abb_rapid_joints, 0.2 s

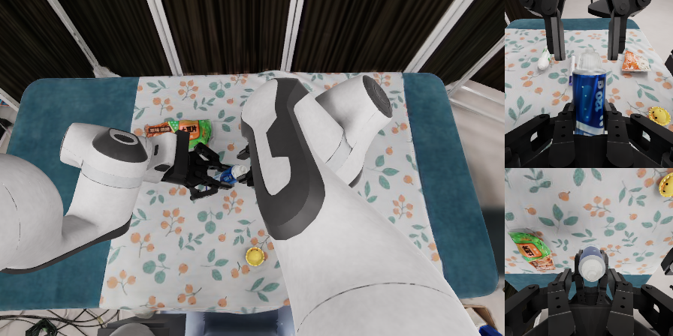R joints -39 -24 54 -147 67 120 17, 397 -21 223, 0 58 -82, -100 0 1, 44. L joints 11 -1 -21 -150 -77 124 97, 394 23 162, -1 -82 -58, -100 1 1, 28. Camera 157 -37 853, 35 0 -94, 0 -100 0
T_ROB_R: MoveAbsJ [-38.7,-23.6,54.3,-147.3,66.6,119.7,17.0], vmax, fine, tool0;
T_ROB_R: g_MoveTo 44.4;
T_ROB_L: MoveAbsJ [10.7,-0.7,-20.5,-149.7,-77.5,124.0,96.9], vmax, fine, tool0;
T_ROB_L: g_MoveTo 27.7;

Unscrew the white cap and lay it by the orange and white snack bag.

T_ROB_R: MoveAbsJ [-38.5,-23.8,54.4,-148.2,67.3,120.2,16.6], vmax, fine, tool0;
T_ROB_L: g_MoveTo 0.0;
